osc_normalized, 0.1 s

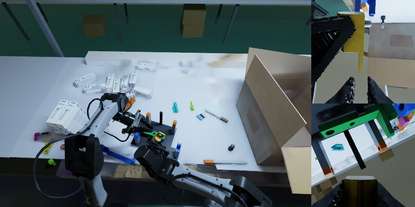R 280 13 164, 87 6 -49, 19 88 44, 30. L 308 36 232, -20 -89 -42, 98 -20 -4, 17. Camera -53 -8 872, 62 3 -78, 4 -100 -1

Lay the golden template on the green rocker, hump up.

[0.000, 0.000, 0.000, 0.000, 0.000, 0.000, 1.00, -0.006, 0.022, 0.006, -0.001, -0.062, -0.002, 0.64]
